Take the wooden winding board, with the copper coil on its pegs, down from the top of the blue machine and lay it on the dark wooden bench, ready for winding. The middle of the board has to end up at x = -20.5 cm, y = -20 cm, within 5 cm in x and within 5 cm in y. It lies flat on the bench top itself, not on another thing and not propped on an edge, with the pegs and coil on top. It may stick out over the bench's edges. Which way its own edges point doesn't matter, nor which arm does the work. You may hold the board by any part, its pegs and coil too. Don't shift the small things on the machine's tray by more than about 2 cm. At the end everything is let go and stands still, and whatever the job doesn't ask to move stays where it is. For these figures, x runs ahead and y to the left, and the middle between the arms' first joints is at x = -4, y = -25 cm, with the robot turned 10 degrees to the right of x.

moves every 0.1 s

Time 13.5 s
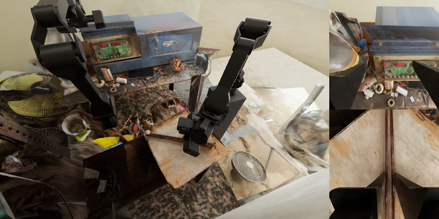C550 R518646322458591501520509598012 L406562425477569568595500532086

R501502501
R501501500500500500523
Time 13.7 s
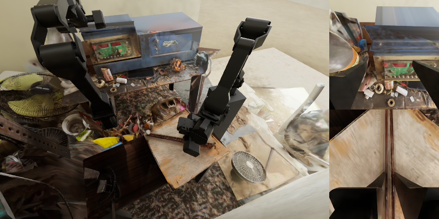C550 R518646322458591501520509598012 L406562425477569568595500532086

R501501501500500500523
R500499501500500500534
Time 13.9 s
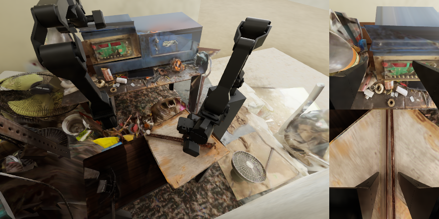C550 R517646322457590500520509598037 L406562425477569568595500532086

R501498501500500500513
R501489500500500500524
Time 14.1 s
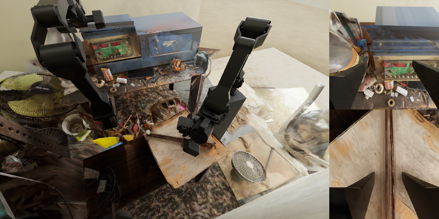C550 R517645322457590500520509597052 L406562425477569568595500532086

R501481500500500499515
R502468501500500500526
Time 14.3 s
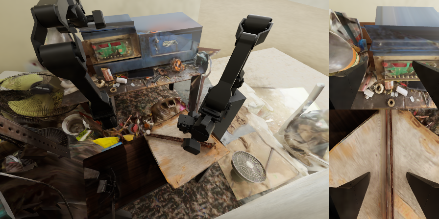C550 R517640322458591500520509597070 L406562425477569568595500532086

R505460504500500500515
R507457507500500500513
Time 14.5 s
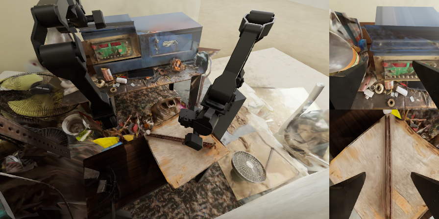C550 R518634323457590500520509597084 L406562425477569568595500532086

R509460508
R508470508
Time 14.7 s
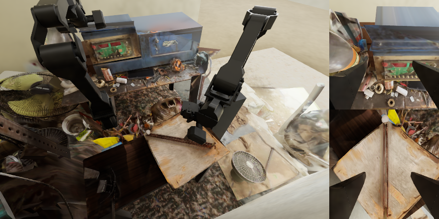C550 R520624325458591500520509597084 L406562425477569568595500532086

R506477506
R504489503
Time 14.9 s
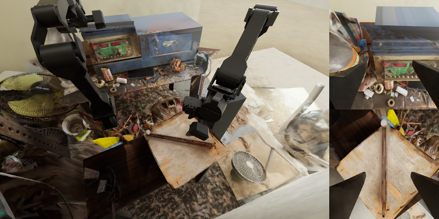C550 R521621326458591500520509598084 L406562425477569568595500532086

R502497501
hold
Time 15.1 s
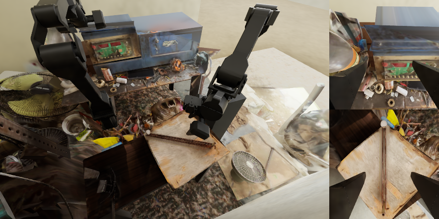C550 R521620326457590500520509597084 L406562425477569568595500532086

hold
hold
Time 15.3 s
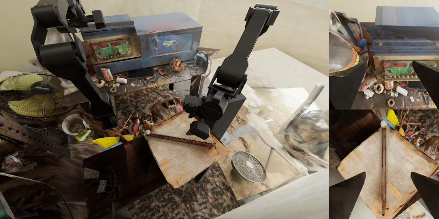C550 R521620326457590500520509597084 L406562425477569568595500532086

hold
hold
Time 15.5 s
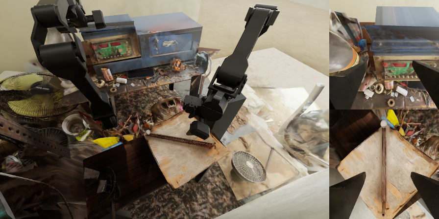C550 R521620326457591500520509597084 L406562425477569568595500532086

hold
hold
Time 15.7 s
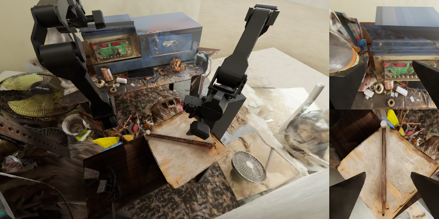C550 R521620326458591500520509597084 L406562425477569568595500532086

hold
hold
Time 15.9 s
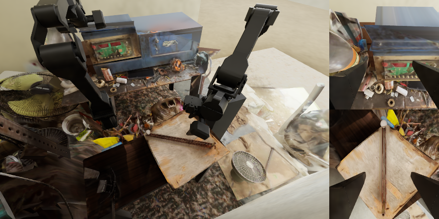C550 R521620326458591500520509597084 L406562425477569568595500532086

hold
hold
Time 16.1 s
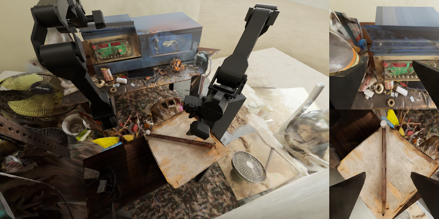C550 R521620326458591500520509597084 L406562425477569568595500532086

done
